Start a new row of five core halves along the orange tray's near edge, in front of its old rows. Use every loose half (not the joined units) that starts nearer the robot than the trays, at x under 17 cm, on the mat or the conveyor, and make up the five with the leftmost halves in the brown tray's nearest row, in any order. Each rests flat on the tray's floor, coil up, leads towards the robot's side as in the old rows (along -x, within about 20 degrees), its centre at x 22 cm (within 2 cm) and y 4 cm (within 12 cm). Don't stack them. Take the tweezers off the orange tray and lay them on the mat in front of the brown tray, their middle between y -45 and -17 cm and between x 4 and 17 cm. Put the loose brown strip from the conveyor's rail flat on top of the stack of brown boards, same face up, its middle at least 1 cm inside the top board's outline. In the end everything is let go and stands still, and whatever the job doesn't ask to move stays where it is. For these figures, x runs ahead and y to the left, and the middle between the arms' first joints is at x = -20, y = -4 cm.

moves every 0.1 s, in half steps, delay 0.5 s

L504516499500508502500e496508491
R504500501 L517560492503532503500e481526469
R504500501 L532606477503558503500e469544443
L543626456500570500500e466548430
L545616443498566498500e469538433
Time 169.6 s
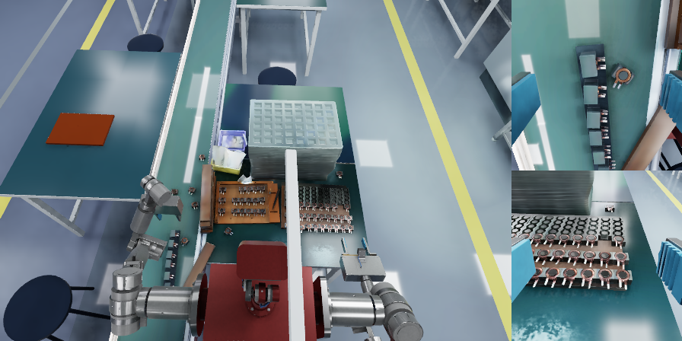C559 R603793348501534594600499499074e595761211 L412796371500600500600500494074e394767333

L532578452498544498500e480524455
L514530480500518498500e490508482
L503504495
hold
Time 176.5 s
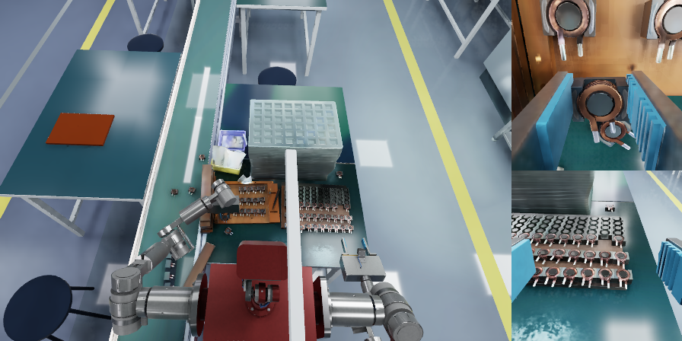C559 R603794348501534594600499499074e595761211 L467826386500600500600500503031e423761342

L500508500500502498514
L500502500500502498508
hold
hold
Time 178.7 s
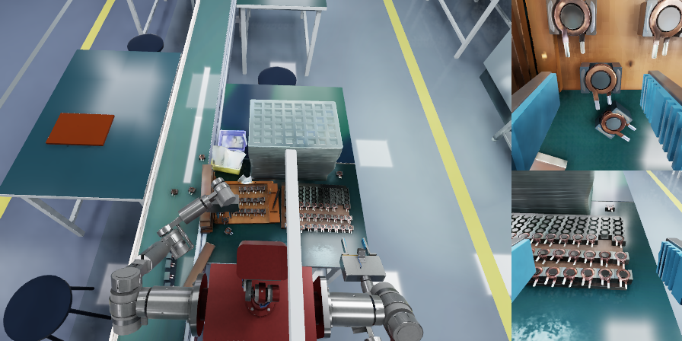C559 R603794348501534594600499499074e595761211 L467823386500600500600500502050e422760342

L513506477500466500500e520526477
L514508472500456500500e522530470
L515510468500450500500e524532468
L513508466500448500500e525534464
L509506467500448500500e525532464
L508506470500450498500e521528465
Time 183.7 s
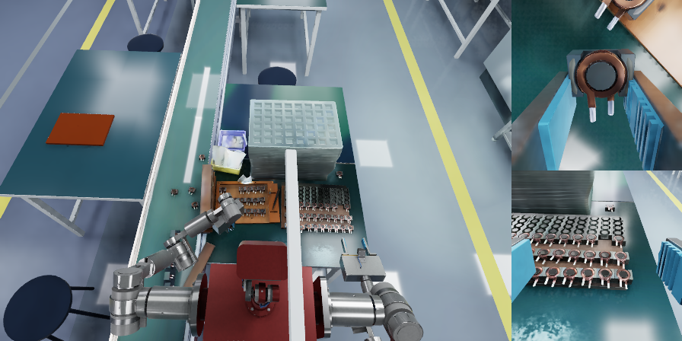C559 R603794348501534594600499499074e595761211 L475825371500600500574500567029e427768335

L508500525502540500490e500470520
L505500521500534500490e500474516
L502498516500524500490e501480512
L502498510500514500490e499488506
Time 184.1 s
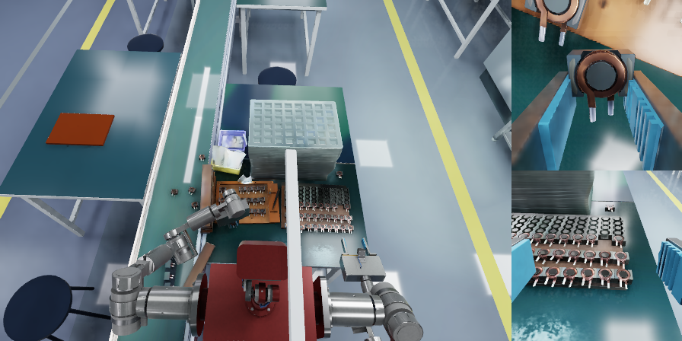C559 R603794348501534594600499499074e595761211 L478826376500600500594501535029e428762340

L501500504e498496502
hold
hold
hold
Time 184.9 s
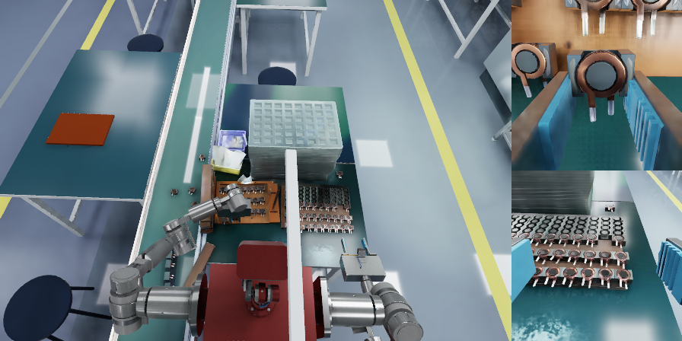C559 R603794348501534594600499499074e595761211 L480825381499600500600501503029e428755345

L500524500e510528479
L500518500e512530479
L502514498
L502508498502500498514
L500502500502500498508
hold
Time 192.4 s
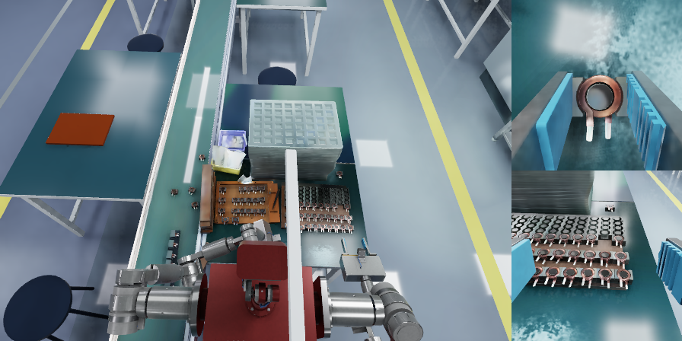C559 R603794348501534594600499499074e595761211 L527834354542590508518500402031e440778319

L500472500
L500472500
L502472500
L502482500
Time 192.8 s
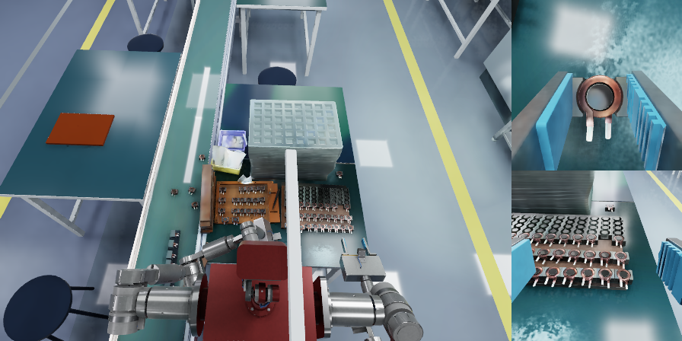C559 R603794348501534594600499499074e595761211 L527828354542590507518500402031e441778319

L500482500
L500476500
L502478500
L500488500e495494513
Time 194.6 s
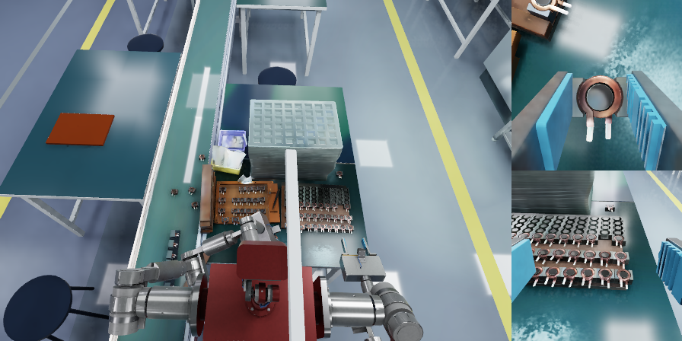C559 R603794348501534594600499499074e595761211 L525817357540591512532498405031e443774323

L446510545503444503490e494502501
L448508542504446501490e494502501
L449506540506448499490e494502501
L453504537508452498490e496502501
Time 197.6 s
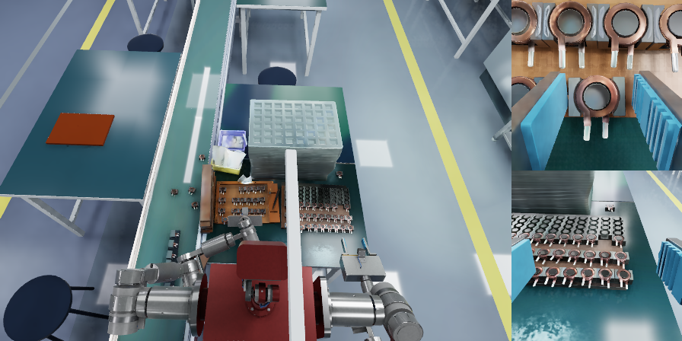C559 R603794348501534594600499499074e595761211 L491831386499590544600500503039e439777321

L500478498
L500474500
L500480502
L500480502500500500529
L500474502500500500529
L500484502500500500508
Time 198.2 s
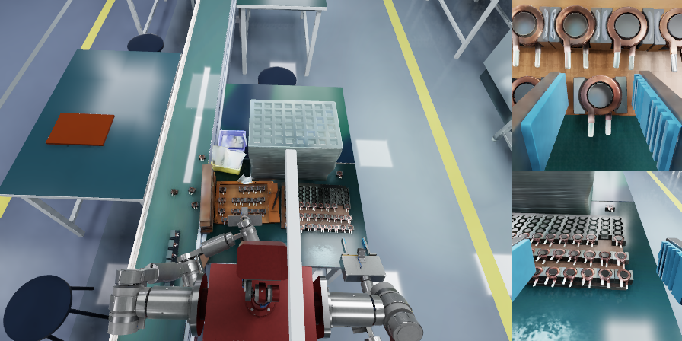C559 R603794348501534594600499499074e595761211 L491829385498590544600501503039e439777321

hold
hold
hold
hold
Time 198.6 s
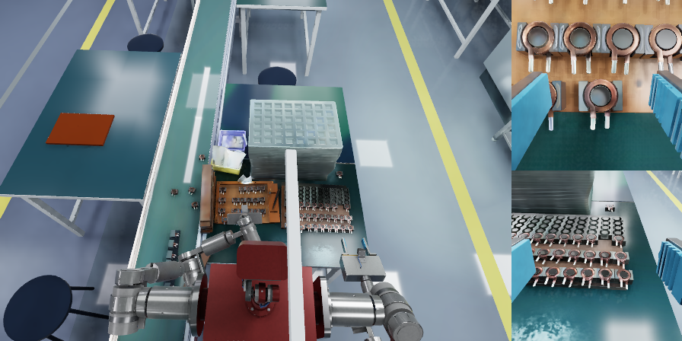C559 R603794348501534594600499499074e595761211 L491824386498590544600501503064e440776322

L492504492498502500500e497504497
L471514472489504505500e489512488
L447522446477508507500e481520480
L422528425469512509500e469530470
L405530406465516510500e461536462
L394526390461520509500e455538455
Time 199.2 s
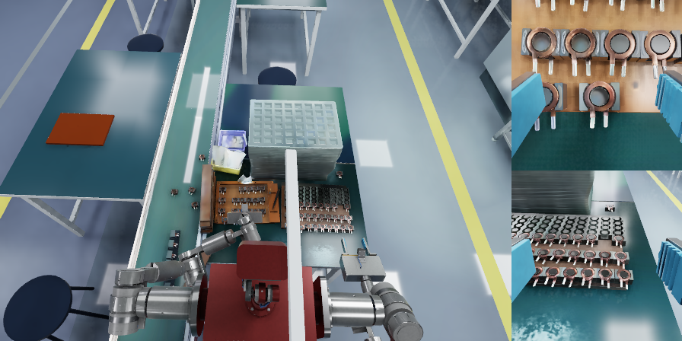C559 R603794348501534594600499499074e595761211 L491822385498590544600501502068e440776322

L390518385460522505500e454534451
L393508387464524502500e456532448
L400502393467524501500e459526452
L414498406473522500500e464520459
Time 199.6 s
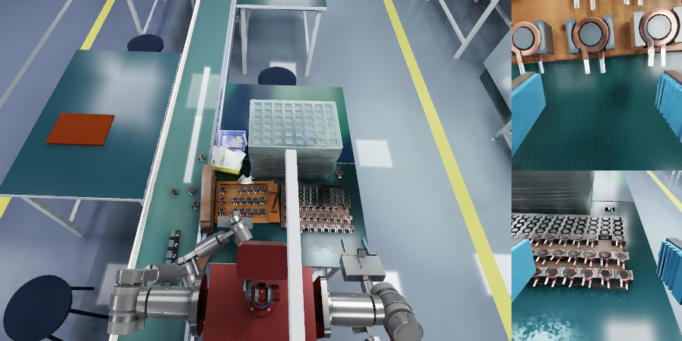C559 R603794348501534594600499499074e595761211 L478826372496596527600506493068e436780317

L435496428482518500500e474514467
L462496459490510500500e485508481
L486500485e495502495
hold
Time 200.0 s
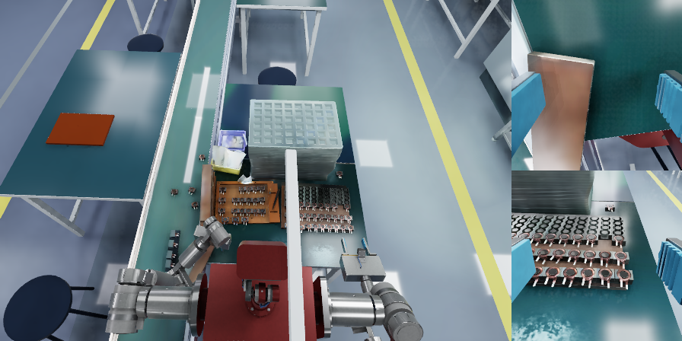C559 R603794348501534594600499499074e595761211 L455829348495600499596505473068e427787307

hold
hold
hold
L500508502
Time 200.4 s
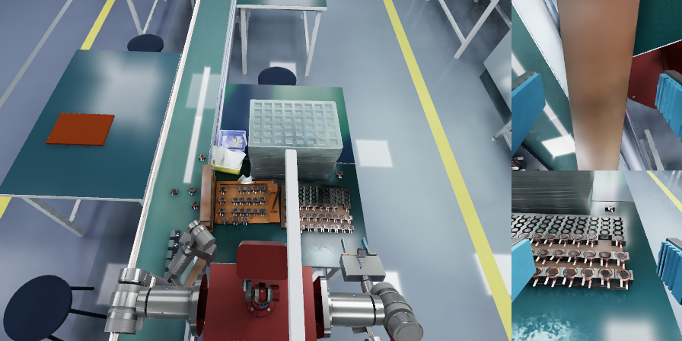C559 R603794348501534594600499499074e595761211 L443829335494599488593501462068e421790301

L501518504498498500500
L500522502
L500524500
L500520500e479502498
L498514500e480500502
L498506500500502500466
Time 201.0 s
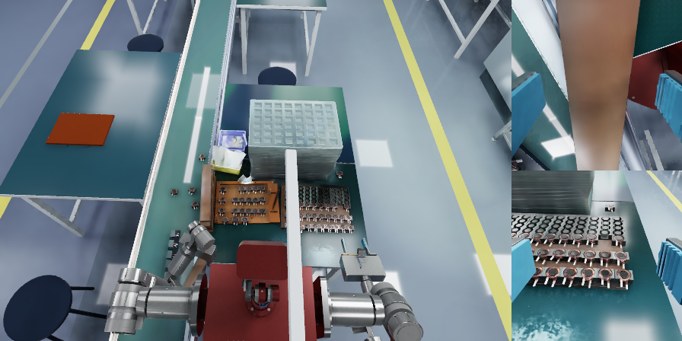C559 R603794348501534594600499499074e595761211 L443830335495599488593500463068e421790301

L500500500500500500466
L502500500500500500488
L500500500500500500489
L500500500500500500489
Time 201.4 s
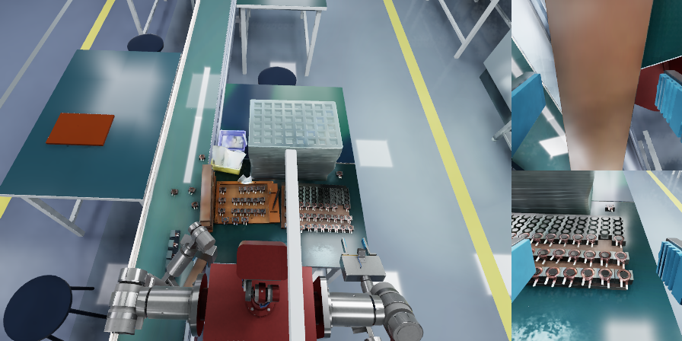C559 R603794348501534594600499499074e595761211 L443834336495599487593500463068e418791300

L500492500
L500482500
L500476502
L500474502
L501472504
L501472504e497494521
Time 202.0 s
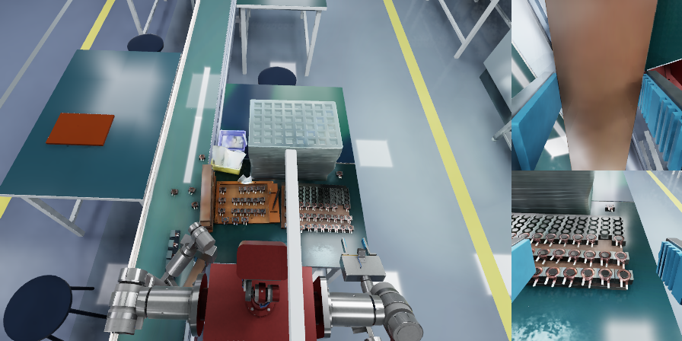C559 R603794348501534594600499499074e595761211 L443835336494599487593500463047e418791300

L501474504e495492522
L499474504
L501472504
L501472504
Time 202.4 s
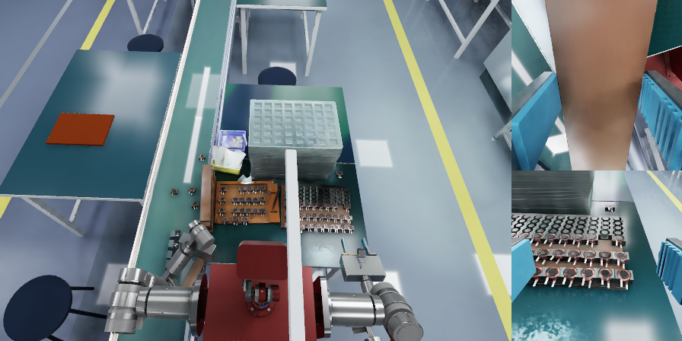C559 R603794348501534594600499499074e595761211 L442830336493599486593501463047e419790303

L500472502e497490523
L500482502e488492521
L499482504
L501476504
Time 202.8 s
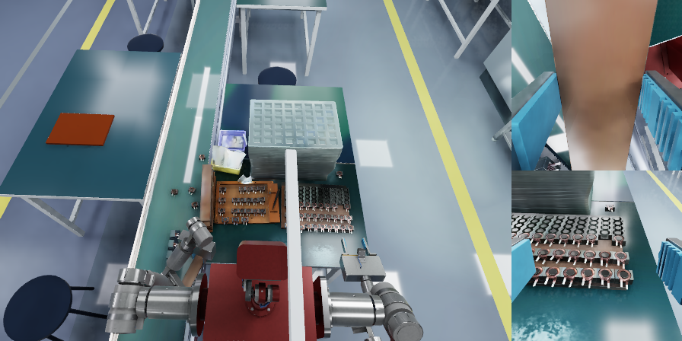C559 R603794348501534594600499499074e595761211 L442824336493599486593501462047e420788307

L501474504
L501472504
L497472505
L499472506
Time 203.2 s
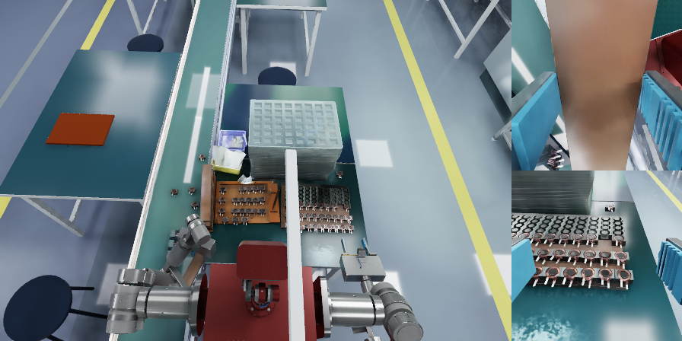C559 R603794348501534594600499499074e595761211 L443819337494599486593501463047e420786311

L499484504
L498486502
L501476504e480478531
L501476504e482478531
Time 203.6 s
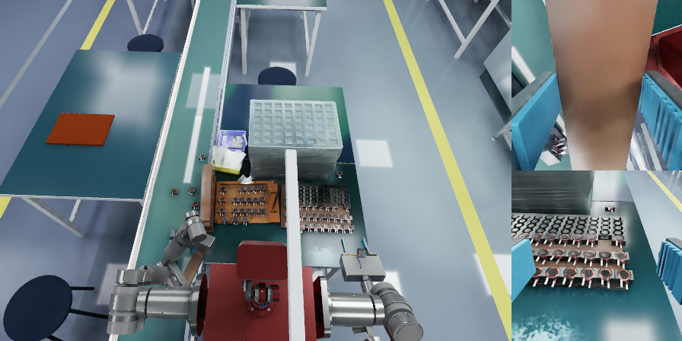C559 R603794348501534594600499499074e595761211 L443813338494599486593500463047e418783318

L499488504
hold
hold
hold
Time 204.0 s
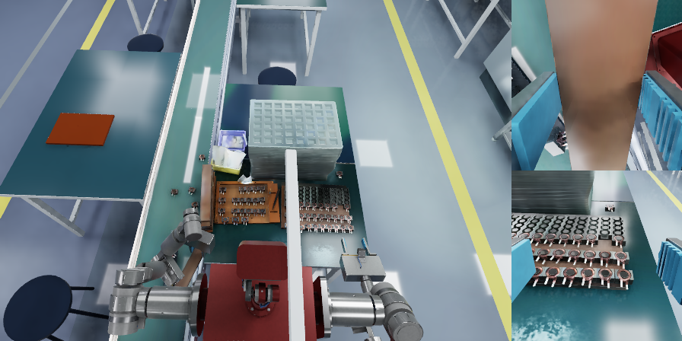C559 R603794348501534594600499499074e595761211 L443809339494599486593500463047e415780323

L500500502e500500500
L504502509500498500490e501496504
L511502520500494500490e502492510
L514502534500492502490e506486517
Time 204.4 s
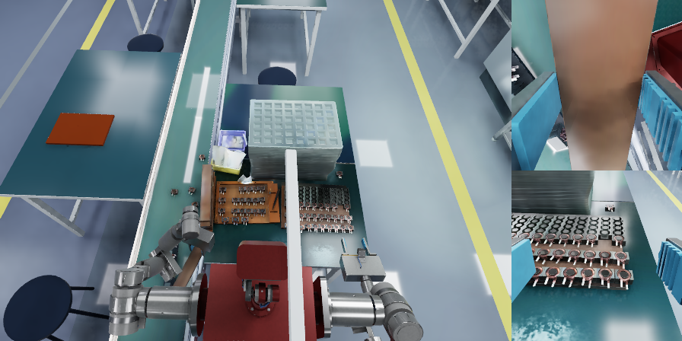C559 R603794348501534594600499499074e595761211 L443806339494599487593500463047e413777327

L516502544498492502490e509482523
L518502551498490500490e510478525
L519502559500486500490e510474528
L519502567500486502490e511468530
L516500574500486500490e513464532
L513500579500484500490e513462532
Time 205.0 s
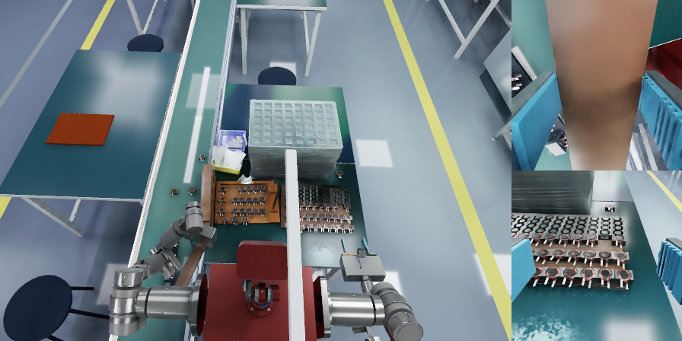C559 R603794348501534594600499499074e595761211 L445807345494599486594501466047e413775330

L510502580502484500490e513460532
L506498581502484500490e513458532
L501498580502484500490e515454531
L499498578502486500490e515452530
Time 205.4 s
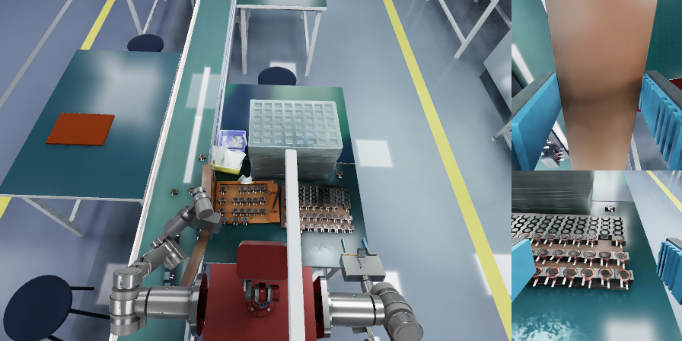C559 R603794348501534594600499499074e595761211 L449807358495599485597501476047e416769336

L494498573502486500490e514452528
L490496566502486498490e513454524
L488496558502488498490e513454522
L487496552502490500490e513454520
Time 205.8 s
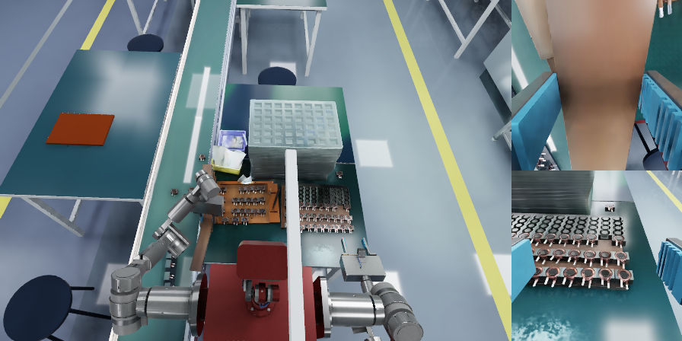C559 R603794348501534594600499499074e595761211 L451808375497599485599501488047e418760342

L487498544502492500490e514456515
L487498536500494500490e511460514
L486498530500494500490e511462512
L489498523e508472508
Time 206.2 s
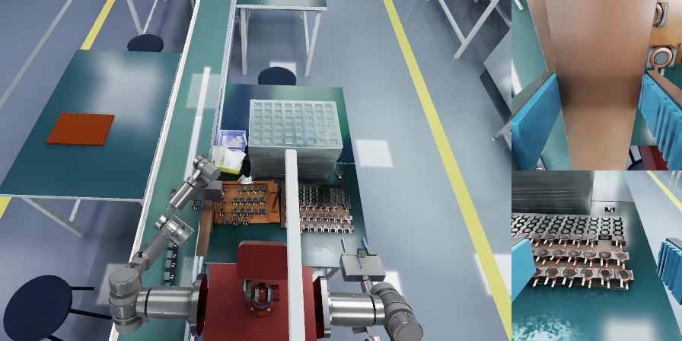C559 R603794348501534594600499499074e595761211 L449808390499599485600500498047e421750348

L491498516e505478505
L492498510500498500490e503484503
L495500505e502492502
Le502498500
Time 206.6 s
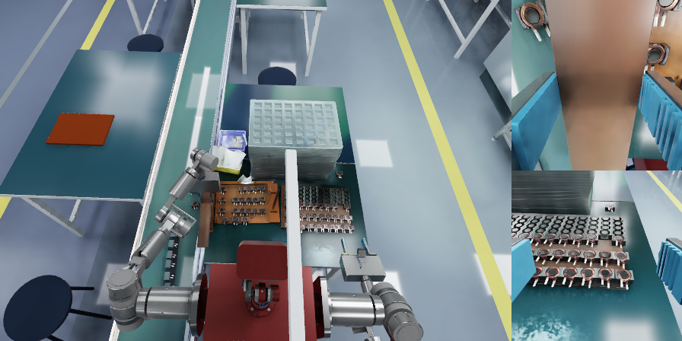C559 R603794348501534594600499499074e595761211 L446808399500599486600500504047e424741351

hold
hold
hold
hold
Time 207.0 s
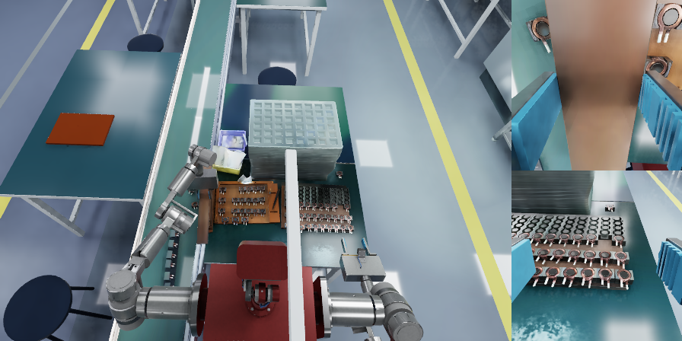C559 R603794348501534594600499499074e595761211 L444807402501599486600500506047e425737352

L500506502
L502512502
L500518500
L500524500e493514497
L500520500e493512497
L500514500e495512497
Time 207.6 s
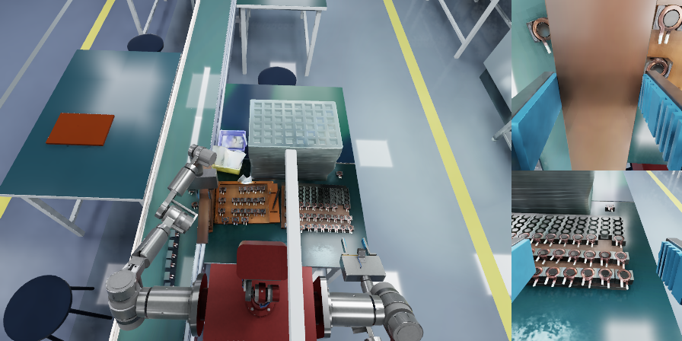C559 R603794348501534594600499499074e595761211 L444808402501599486600500506047e425736352

L500506500502500500521e495512497
L500500498502500500521e493512497
L500502498500498500506
hold
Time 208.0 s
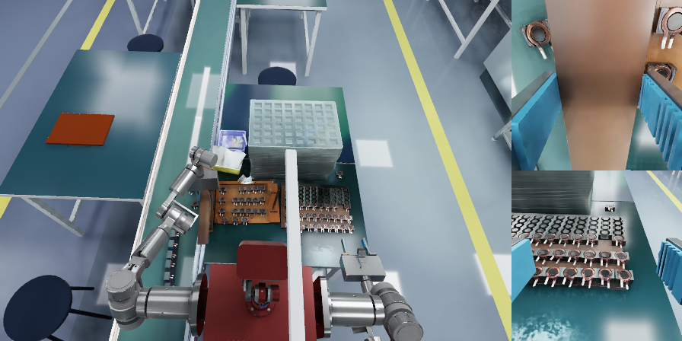C559 R603794348501534594600499499074e595761211 L445812402501599486600500506047e426736352

hold
hold
L500492500
L500484498
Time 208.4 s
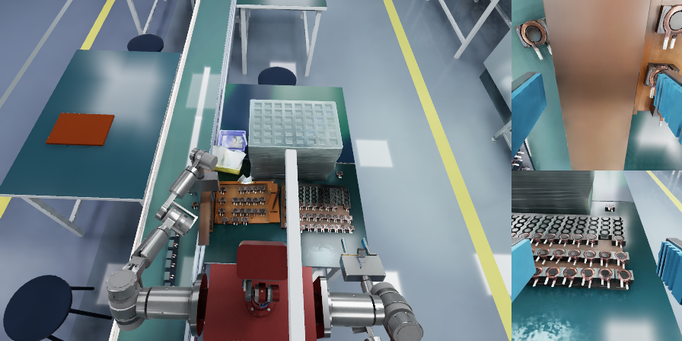C559 R603794348501534594600499499074e595761211 L445813402501599486600500506067e425738352

L500478498
L500474500
L500480500
L499482496
L500478492
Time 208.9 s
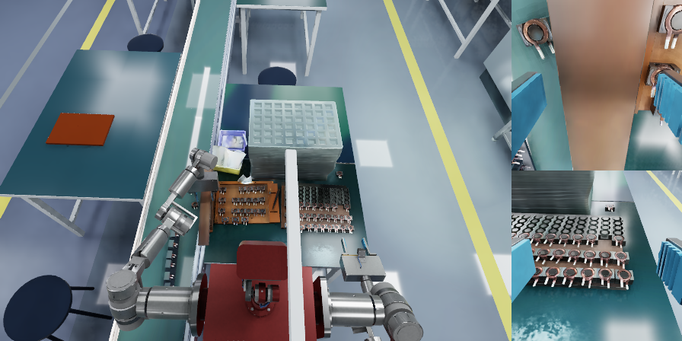C559 R603794348501534594600499499074e595761211 L445812402501599486600500506067e425738352

L500476490
L499476488
L499476488
L498474490e486496503
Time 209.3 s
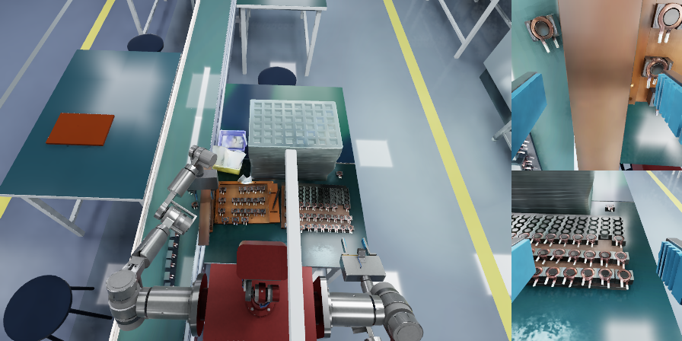C559 R603794348501534594600499499074e595761211 L445807402500599486600500506067e424738352

L499484494e486492503
L500496498
hold
hold
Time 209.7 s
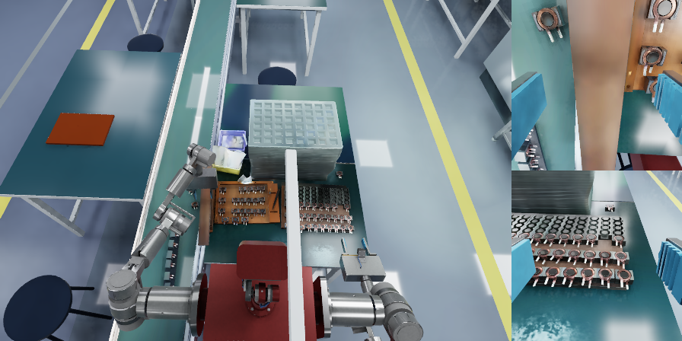C559 R603794348501534594600499499074e595761211 L444802400501599487600500506067e422739352

hold
R498502502501500504500e502502502
R492508510499502515500e507514511
R480514523498504527500e513528522
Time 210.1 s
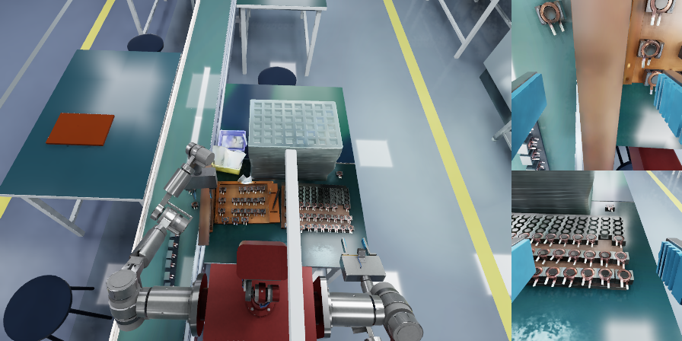C559 R603794348501534594600499499074e595761211 L444799399501599486600500506067e421739352

R471522535498504537500e520540533
R459528544496502548500e524548544
R448532551492502557500e527554557
R436536555487502560500e532556569
R427538557481500564500e536556580
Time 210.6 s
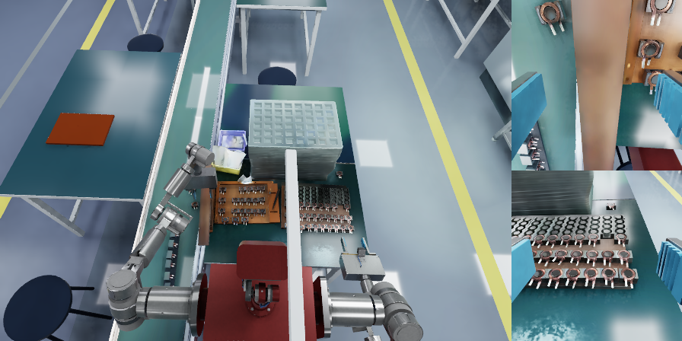C559 R602795349500534594600507497074e596763213 L444799398501599486600500506067e420739352

R418534557477498564500e538554590
R415534552471496562500e540546596
R416530547466496559500e539540604
R419528541462496551500e542528605
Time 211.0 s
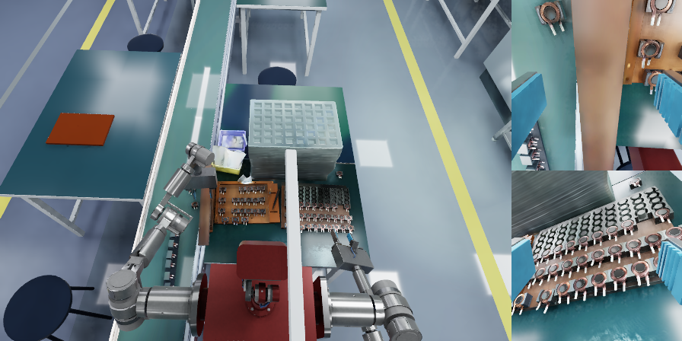C559 R592802359488537592589545493074e601773224 L444799398501599486600500506067e420739352

R427526533459498546500e540518608
R442524523455498539500e539508604
R454520516454498533500e537500600
R466514512457502526500e535492593
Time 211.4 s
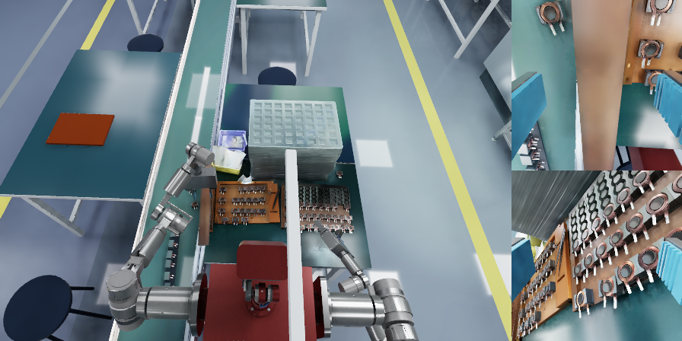C559 R573810370467545583558579480074e610784243 L444799398501599486600500506067e420739352

R477510505459504519500e533484583
R486506503462504515500e529482574
R494502501467504509500e522482563
R500500500473504506500e519482547
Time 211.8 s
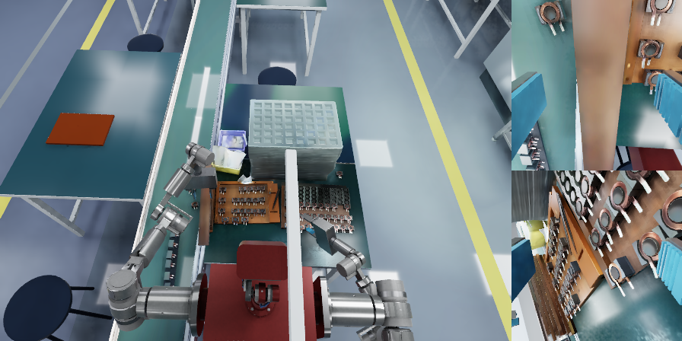C559 R559817376449556565529583452074e618787266 L444799398501599486600500506067e420739352

R502500500480504504500e514486534
R502498500490502502500e508492517
Re503498505
hold
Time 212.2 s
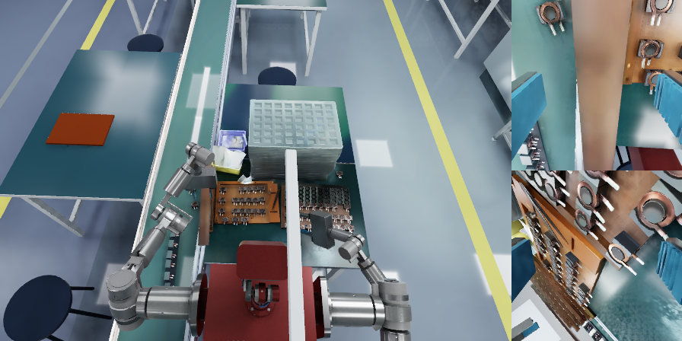C559 R554819377442566548516567428074e624785283 L444799398501599486600500506067e420739352

hold
hold
hold
R489504498495500503500e498498509
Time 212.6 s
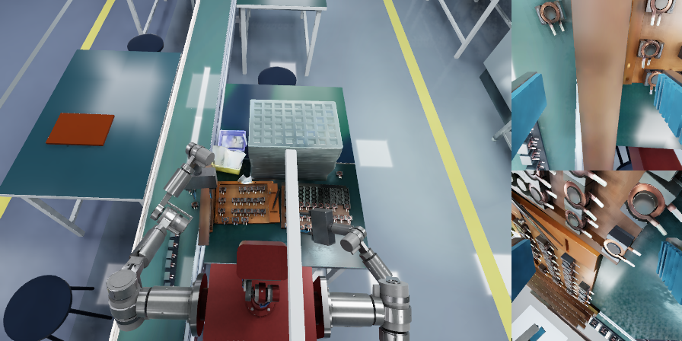C559 R554819376441570541513558420074e627782290 L444799398501599486600500506067e420739352

R466512495481500506500e496490536
R446518489465500508500e493478569
R442520488454502504500e490464592
R455518490449508499500e488450601
R473510498450512495500e489442597
R493504504455516490500e488438587
R504498507467516489500e492448563
